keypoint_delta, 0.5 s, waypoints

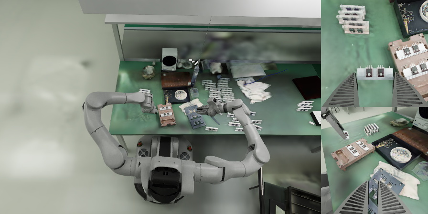R 312 1257 708, -62 73 31, 49 4 87, 21. L -57 1299 710, 3 96 28, 99 -1 -10, 90. Camera 1378, 2 86 51, 100 -2 0

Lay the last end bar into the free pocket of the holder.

R474509497549533511562536489 L612496431486478568496487521
